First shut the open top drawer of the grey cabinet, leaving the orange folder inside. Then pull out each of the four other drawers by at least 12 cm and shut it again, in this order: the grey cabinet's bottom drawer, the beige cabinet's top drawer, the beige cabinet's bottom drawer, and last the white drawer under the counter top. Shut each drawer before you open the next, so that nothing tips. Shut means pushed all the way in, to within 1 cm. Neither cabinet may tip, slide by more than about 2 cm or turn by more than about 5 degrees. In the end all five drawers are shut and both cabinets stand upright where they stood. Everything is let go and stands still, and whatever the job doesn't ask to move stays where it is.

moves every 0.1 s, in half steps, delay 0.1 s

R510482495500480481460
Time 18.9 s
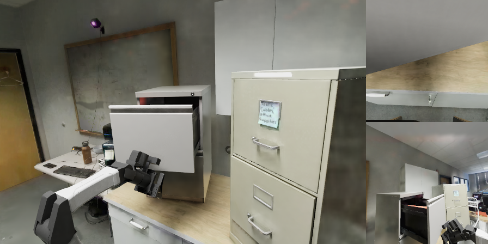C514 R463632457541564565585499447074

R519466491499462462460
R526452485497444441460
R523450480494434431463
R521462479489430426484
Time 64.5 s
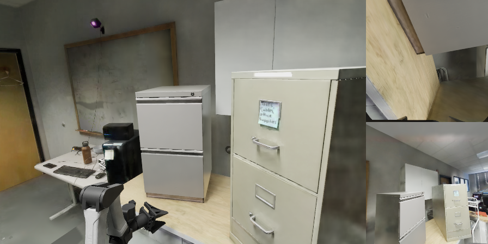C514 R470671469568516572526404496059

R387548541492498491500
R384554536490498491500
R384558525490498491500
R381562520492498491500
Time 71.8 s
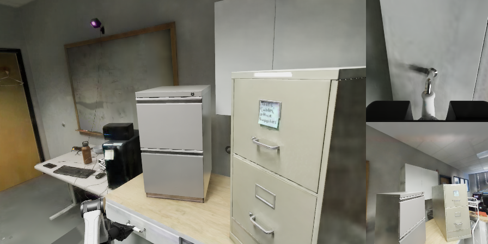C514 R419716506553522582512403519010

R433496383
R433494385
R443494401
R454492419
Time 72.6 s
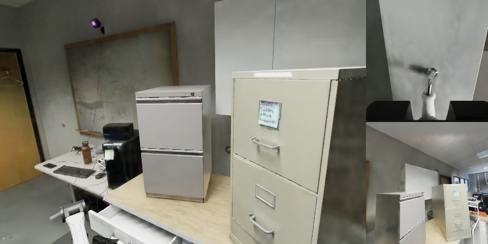C514 R404716483555521581511402518010

R497492489
R497492489
R497492489
R499492491
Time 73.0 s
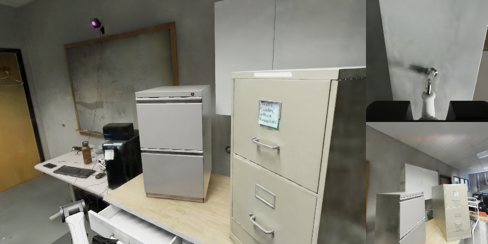C514 R404716483554522581512403519010

R500492494
R501492496
R503492497
R502492499
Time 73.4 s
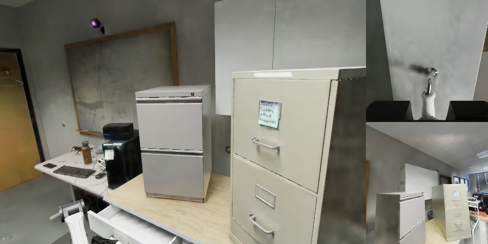C514 R403716482554523581512403520010

R502492499
R509492511
R518492522
R533494542
R543494563
R560494590
R572494608
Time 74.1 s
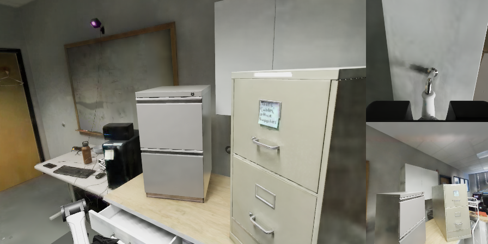C514 R405716485553524582512403521010

R576494615
R576494615
R568496605
R561496594
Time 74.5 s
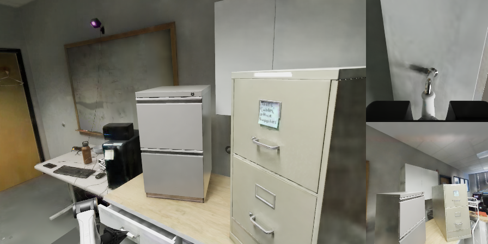C514 R415716499554524581513403521010

R549496578
R543496565
R535496555
R532498552
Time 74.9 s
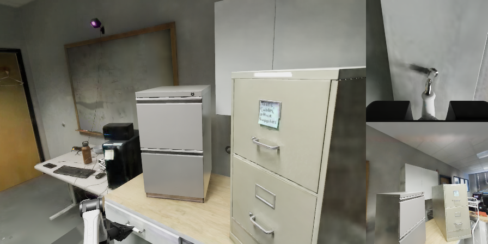C514 R420716507555524580512403521010

R533498550
R533498550
R528498544
R526498539
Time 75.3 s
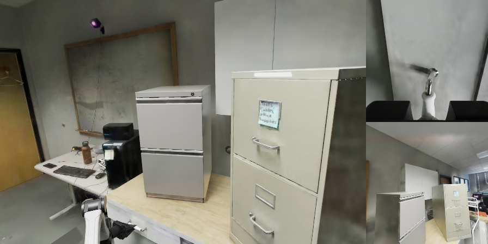C514 R422716509555524580512403521010

R523498534
R521498534
R521498534
R521498534
R516498528
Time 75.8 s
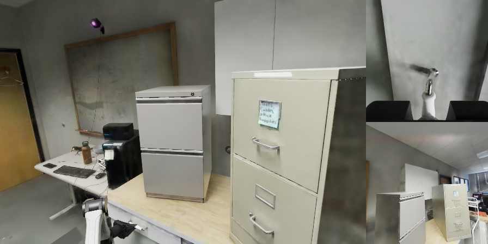C514 R423716511555524580512403521010

R514498523
R511498518
R507498512
R507498512
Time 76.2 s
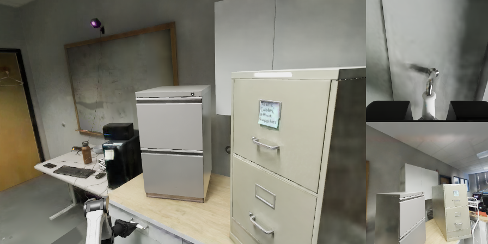C514 R424716513555524580511403521010

R502496507502498501540
R500496500502498501540
R492496491503498503540
R475500480502496507522
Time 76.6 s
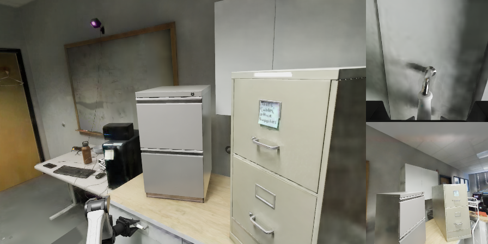C514 R426715513556522580508403522047

R462498461503496509500
R451492447503496509500
R434476434505496510500
R426464427509496511500
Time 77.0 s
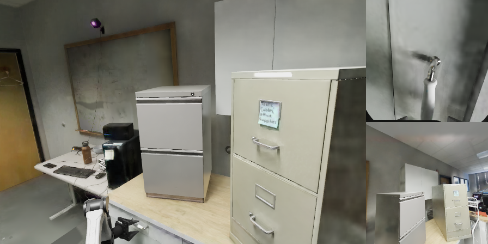C514 R424714508557523579506403525058

R433462431510498514500
R444470437510500514500
R465484456510502516500
R480496471508502515500
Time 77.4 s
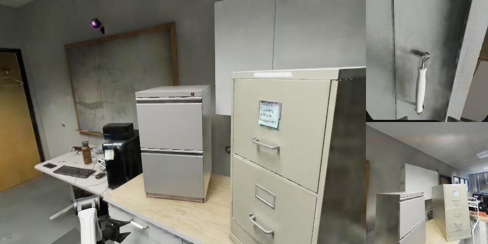C514 R416708499555522580504403523058

R485502481506502514500
R486504485505500512500
R483504486507498512500
R483502488507498512500
